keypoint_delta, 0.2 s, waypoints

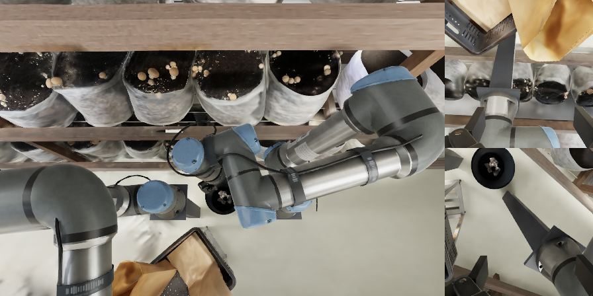R 10 724 154, 29 96 2, 76 -24 60, 88. L -326 733 -273, 0 83 55, -100 3 -5, 87. Camera 1931, 0 94 35, 100 0 0

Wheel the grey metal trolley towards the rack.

R500500500500500500500500500 L445461579519499517527495483
